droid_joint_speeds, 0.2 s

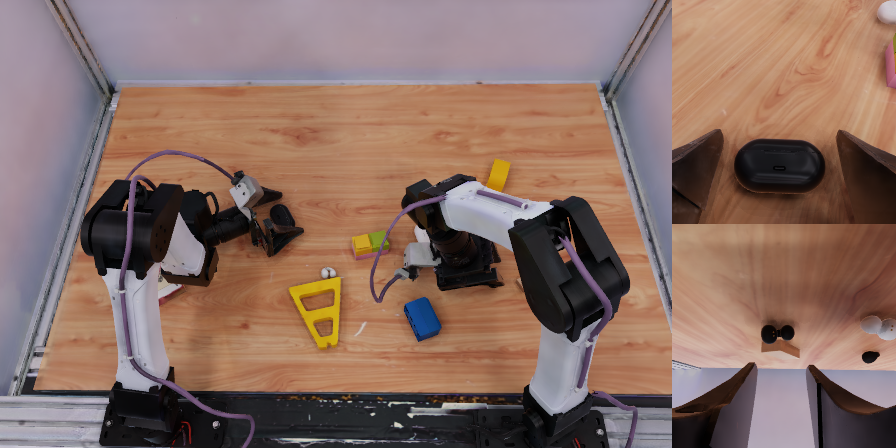R joints 30 108 67 -62 20 -59, 268 -254 41, -1 -41 -91, 100 1 -2, 42. L joints -6 126 38 80 54 6, 399 129 29, 50 -86 -8, -87 -50 2, 91. Camera -160 -5 943, 50 3 -86, 2 -100 -3

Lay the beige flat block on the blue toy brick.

[-0.22, -0.24, 0.15, -0.22, -0.06, 0.76, 0.54, 0.00, -0.71, 0.03, -0.78, -0.02, 0.02, 0.00]
